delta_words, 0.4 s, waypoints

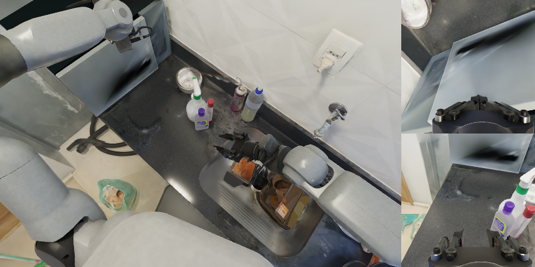R 61 715 255, -63 65 42, 51 -6 86, 42. L -281 639 635, -18 81 55, -92 5 -38, 0. Camera 935, 0 93 37, 100 0 0

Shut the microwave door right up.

R right 0 L left 7 down 1 away 6 tipaway 0
